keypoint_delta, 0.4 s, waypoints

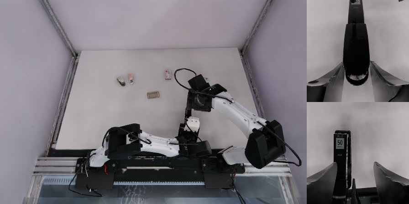R 189 832 424, 3 91 42, 99 2 -11, 55. L 144 888 338, 16 37 92, 99 -1 -17, 38. Camera 957, -3 87 49, 100 3 0

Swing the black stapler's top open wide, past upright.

R465509467497512476505510470 L501546496456487512530486499
